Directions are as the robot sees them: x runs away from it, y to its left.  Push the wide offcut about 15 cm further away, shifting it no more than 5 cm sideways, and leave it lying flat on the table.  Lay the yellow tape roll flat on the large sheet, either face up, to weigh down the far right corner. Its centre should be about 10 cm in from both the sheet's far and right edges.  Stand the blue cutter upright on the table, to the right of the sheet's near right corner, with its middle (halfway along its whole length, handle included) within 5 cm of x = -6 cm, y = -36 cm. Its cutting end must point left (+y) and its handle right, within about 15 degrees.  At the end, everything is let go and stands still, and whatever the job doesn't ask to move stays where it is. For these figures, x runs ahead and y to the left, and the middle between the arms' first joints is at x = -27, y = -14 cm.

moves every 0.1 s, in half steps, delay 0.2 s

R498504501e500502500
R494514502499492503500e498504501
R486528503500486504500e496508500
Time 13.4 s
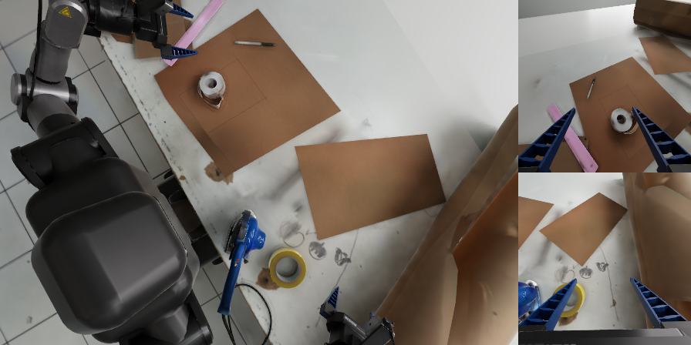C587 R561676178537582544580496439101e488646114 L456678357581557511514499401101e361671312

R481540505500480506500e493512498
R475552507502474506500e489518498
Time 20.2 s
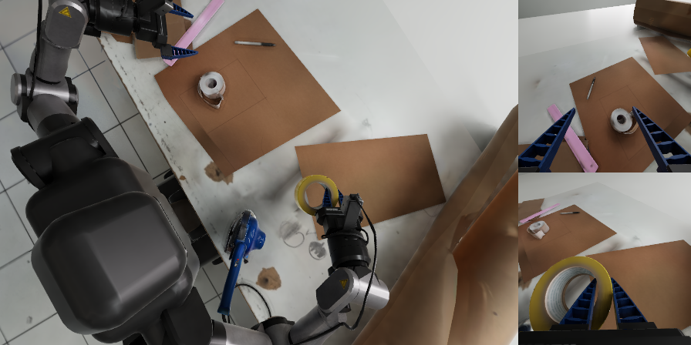C587 R554694254500566576600505496026e516670154 L456678357581557511514499401101e361671312

R499468539e515488529
R500484517e507496512
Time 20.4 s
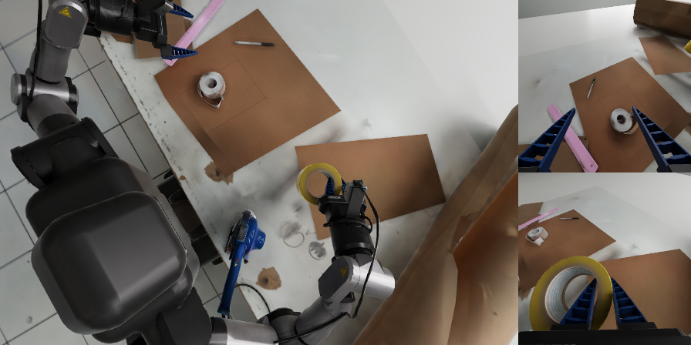C587 R554689260501565576600503496026e518668159 L456678357581557511514499401101e361671312

R500494506
R500498504
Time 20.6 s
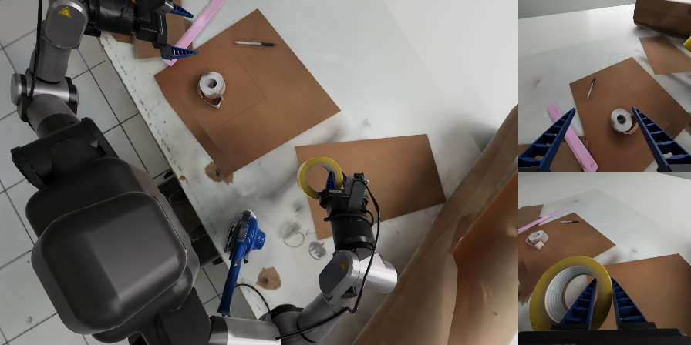C587 R554687262501565576600503496026e519667160 L456678357581557511514499401101e361671312

R500498504
R500498504
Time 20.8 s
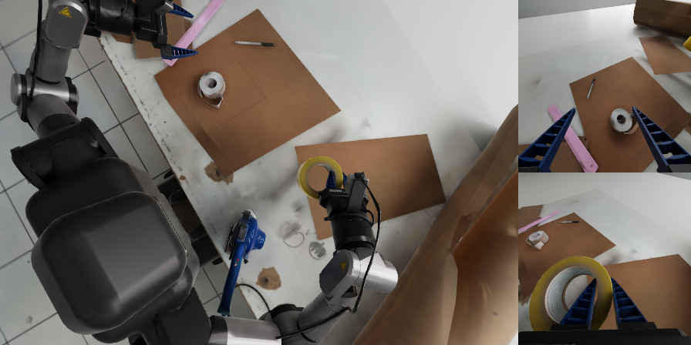C587 R554687262501565576600503496026e519667161 L456678357581557511514499401101e361671312

R501496504
R501496502
hold
R502504512501502502490e500502506
R508520540501510508490e504506528
R511546577500518517490e507510559
R506568613498524522490e507510587
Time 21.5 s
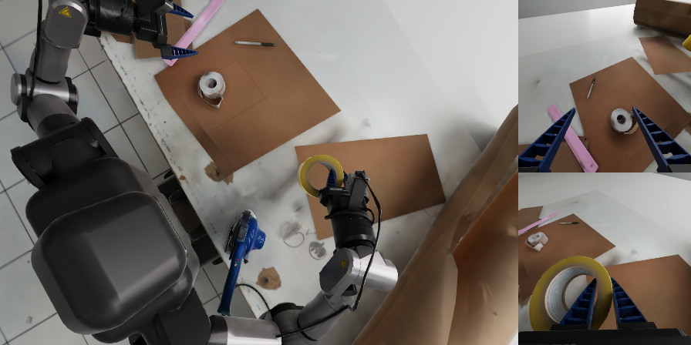C587 R556689265502565576600505492026e520668164 L456678357581557511514499401101e361671312

R496582638495526521490e503504612
R482590652491524516490e496496627
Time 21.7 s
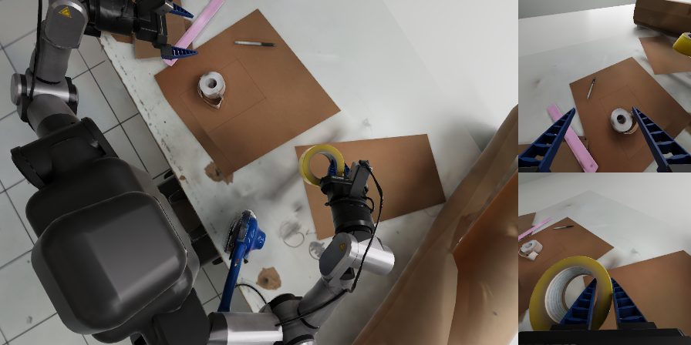C587 R558695276505565576598513482026e520669172 L456678357581557511514499401101e361671312

R470590654489522506490e488486635
R463578648488520496490e477478634
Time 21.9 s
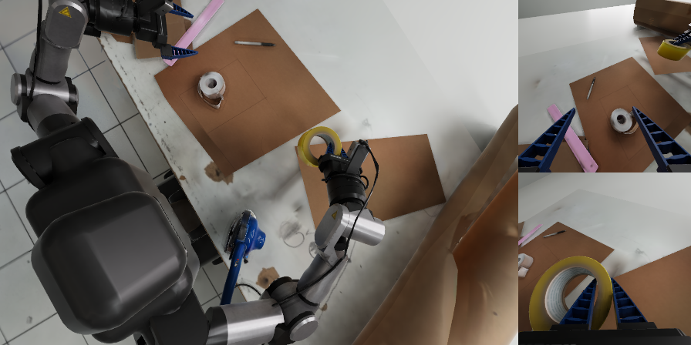C587 R557705291508568573594519472026e520669184 L456678357581557511514499401101e361671312

R463558631490514485490e468472627
R470536614494508477490e462468610
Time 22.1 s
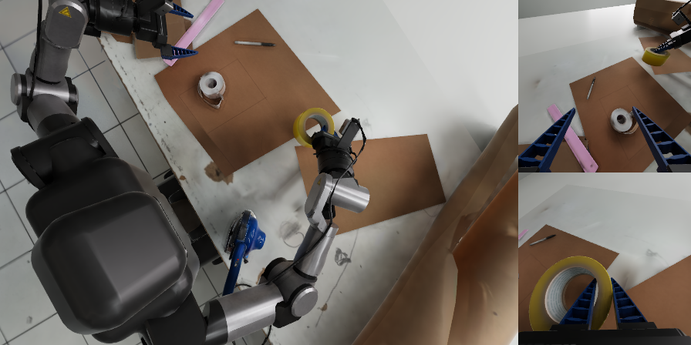C587 R554714306514571569591518463026e518667197 L456678357581557511514499401101e361671312

R477516592495504476490e461470591
R485502568498502477490e468474568
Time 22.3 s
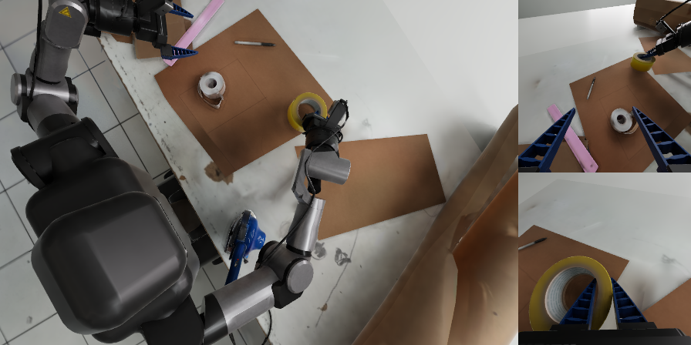C587 R550718318522571567591511459026e514664208 L456678357581557511514499401101e361671312

R492496541500500483490e479482540
R499498515499500492490e491492516
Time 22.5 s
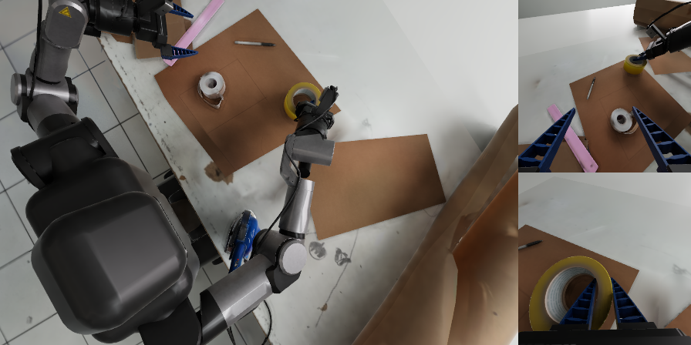C587 R549719325528569567591504458026e511662215 L456678357581557511514499401101e361671312

hold
hold
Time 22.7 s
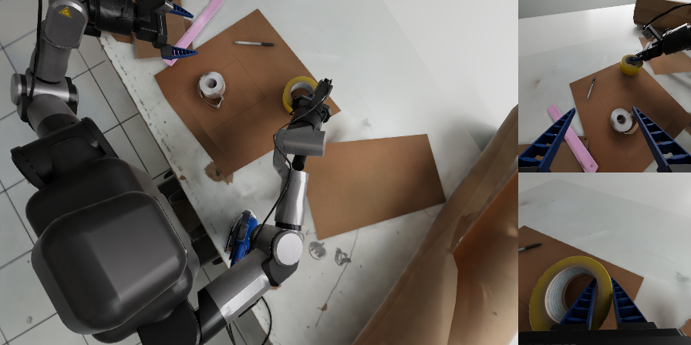C587 R548719327530568567591500458026e510661218 L456678357581557511514499401101e361671312

hold
hold
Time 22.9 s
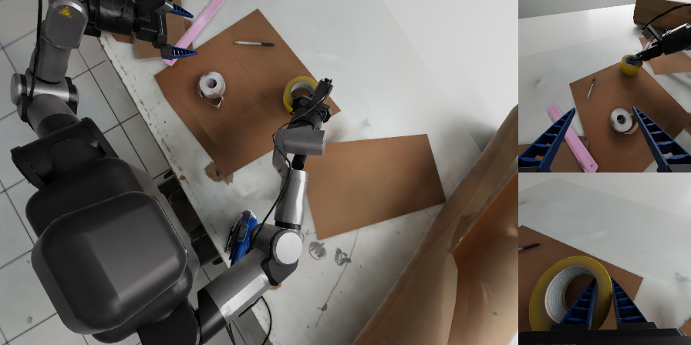C587 R548719327530568566591500458026e510661218 L456678357581557511514499401101e361671312

R499510498
R499522496
R498532494
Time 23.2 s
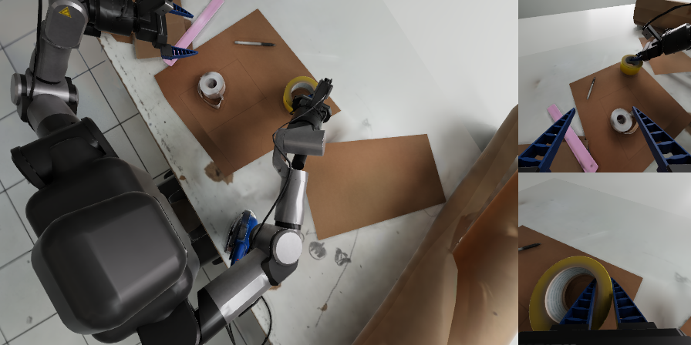C587 R549719327531568567591500458026e509661218 L456678357581557511514499401101e361671312

R498530494
R499520498
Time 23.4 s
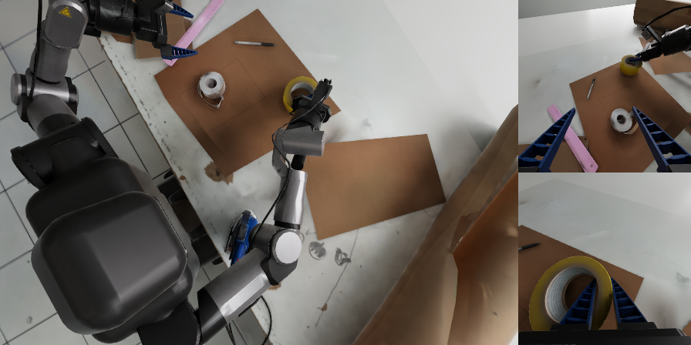C587 R548721327531568567591500458026e509662218 L456678357581557511514499401101e361671312

R499514498
R499510498
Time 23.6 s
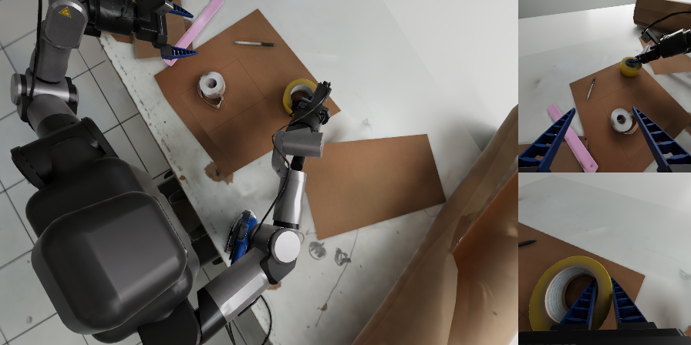C587 R548723326531568567591500458026e508663218 L456678357581557511514499401101e361671312

R499508498500500500521
R497506499500498500521e504492500
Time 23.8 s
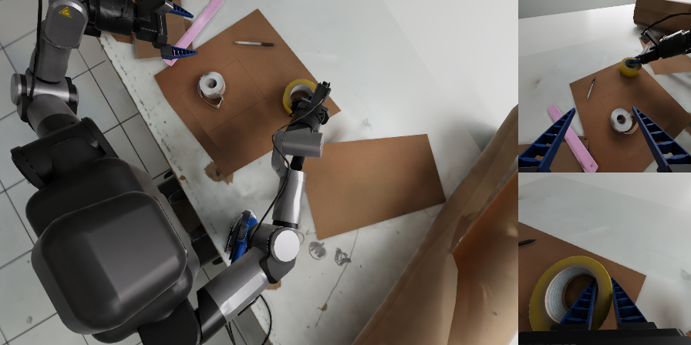C587 R548724326531568566591500458026e508663218 L456678357581557511514499401101e361671312

R499506498498498501518e504492500
R506504493
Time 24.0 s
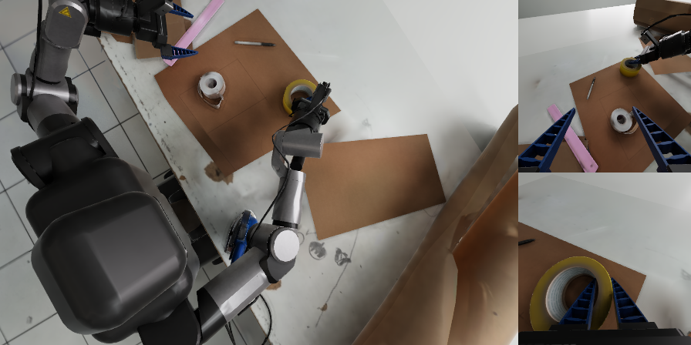C587 R547724327530568567591501458043e508663218 L456678357581557511514499401101e361671312

R505502496
R497506497
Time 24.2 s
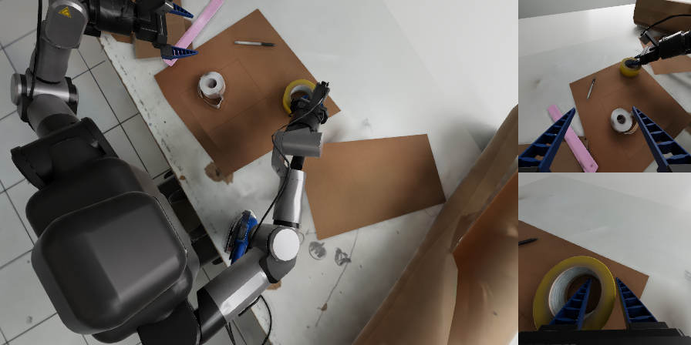C587 R549723327530568567591500459045e509662219 L456678357581557511514499401101e361671312

R499504498
R498492494
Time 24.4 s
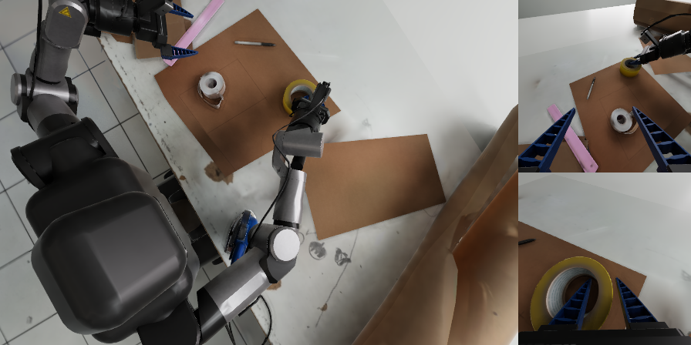C587 R548724327530568567591500459045e509662219 L456678357581557511514499401101e361671312

R498478490
R498472488
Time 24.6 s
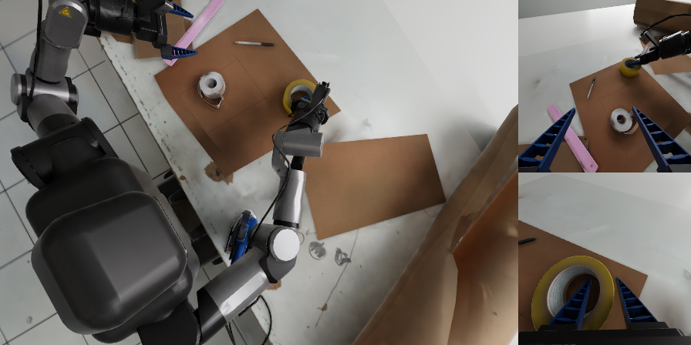C587 R548724326530569566591501459045e509662218 L456678357581557511514499401101e361671312

R498472488
R498472488
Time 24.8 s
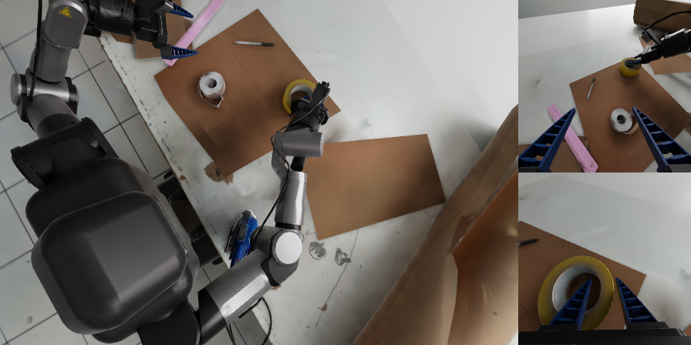C587 R547721325530568566591500459045e511661216 L456678357581557511514499401101e361671312

R498472488
R500472487
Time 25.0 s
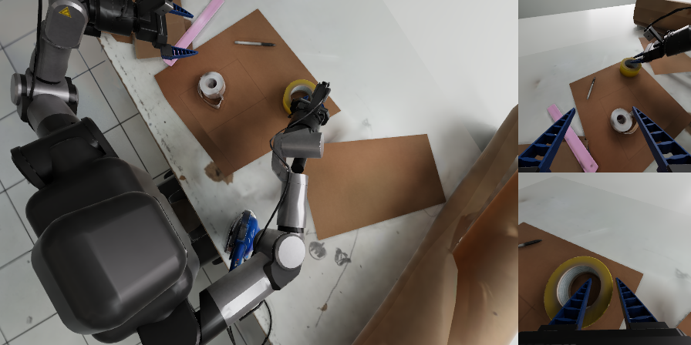C587 R547718324530569566591500459045e513661214 L456678357581557511514499401101e361671312

R499476492
R500486496
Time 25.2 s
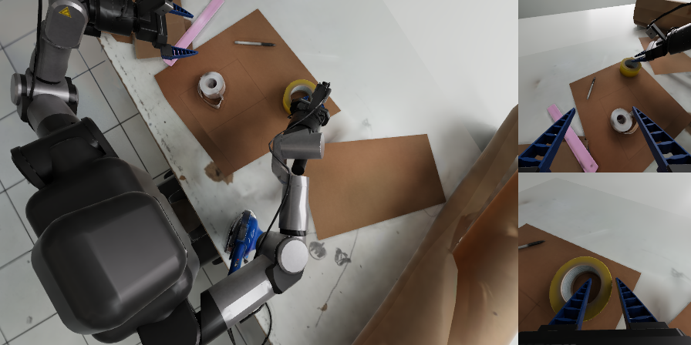C587 R546716323530569566591500459045e514660213 L456678357581557511514499401101e361671312

R502494499
R504496499
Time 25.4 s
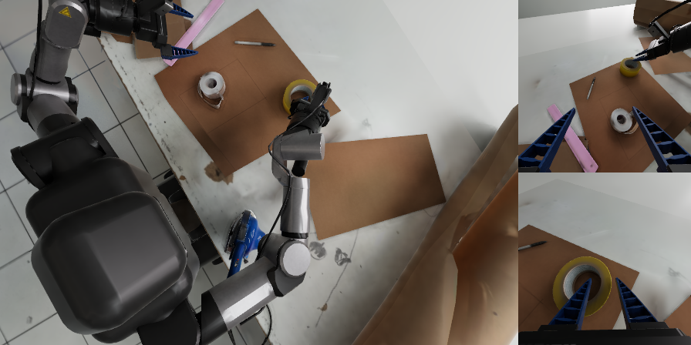C587 R546715322530569566591500459045e515660212 L456678357581557511514499401101e361671312

R504496499
R504496499
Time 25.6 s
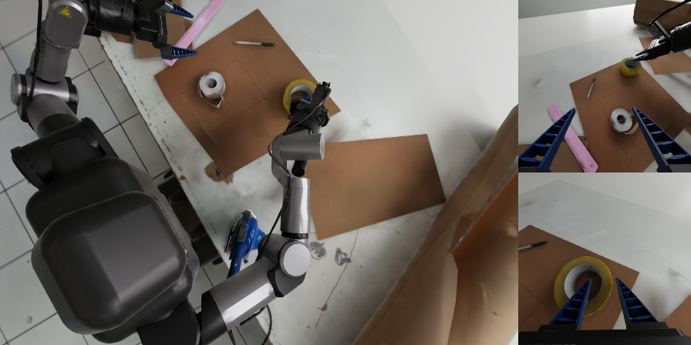C587 R546714322530569566591500459045e515660212 L456678357581557511514499401101e361671312

hold
hold
hold
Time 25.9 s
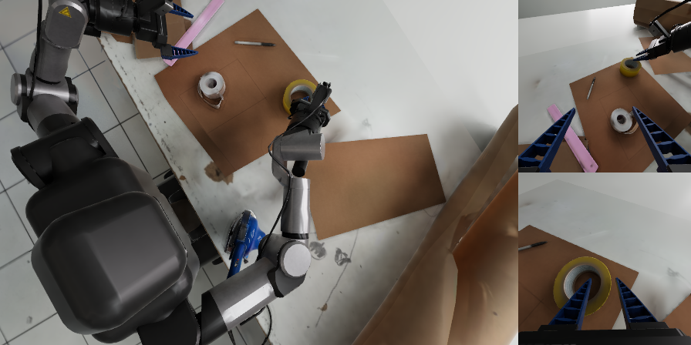C587 R546714322530568566591500459045e515660212 L456678357581557511514499401101e361671312

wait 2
R502502493501500502500e505506490
R505500473505496507500e514516463
R513500442506490511500e526528426
R525490412509488512500e531534395
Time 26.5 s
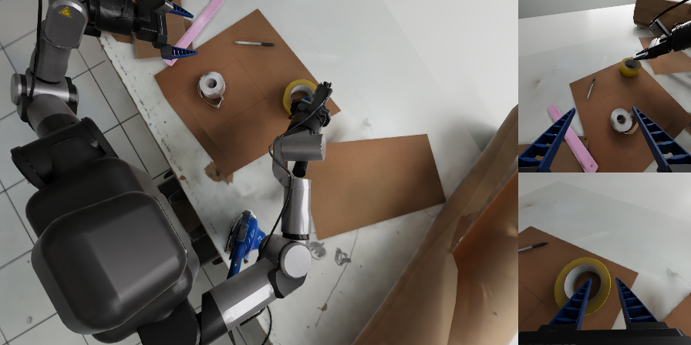C587 R546713321528568568592502461045e516661208 L456678357581557511514499401101e361671312

R530474391514486508500e527534371
R531458377515484501500e517530357
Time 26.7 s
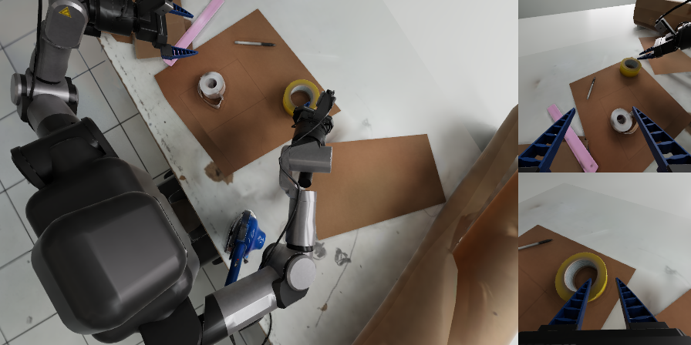C587 R548712313521567571594507466045e519664199 L456678357581557511514499401101e361671312

R527452373514484493500e505520359
R519450384512484485500e498508373
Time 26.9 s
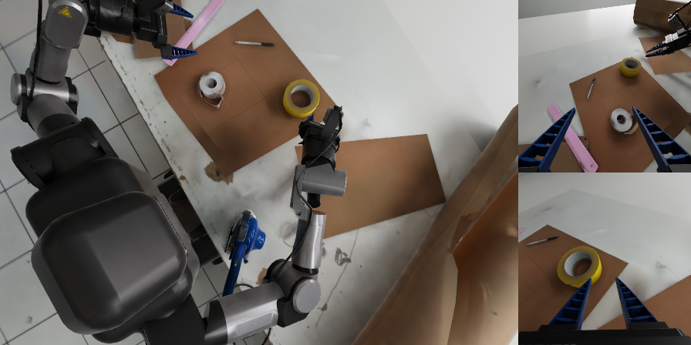C587 R551707301516563576596509473045e521666185 L456678357581557511514499401101e361671312

R508460405507488485500e493500400
R501474440503492490500e492498439
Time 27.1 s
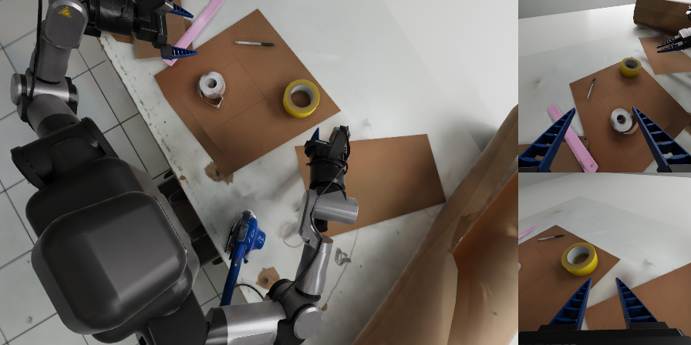C587 R553701289514558580598504479045e521667173 L456678357581557511514499401101e361671312

R499492475e495500474
R500502494
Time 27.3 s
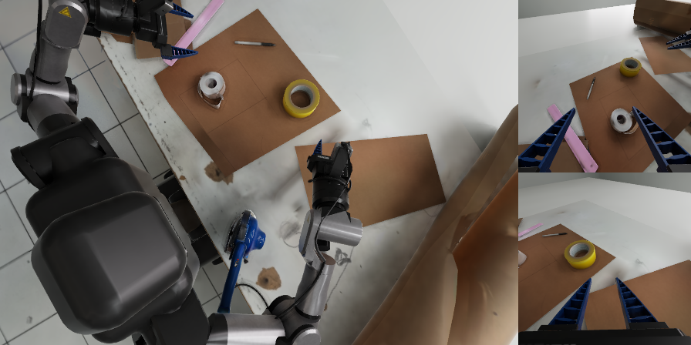C587 R553698283514557581598500483045e521667166 L456678357581557511514499401101e361671312

R499504498
R499504498
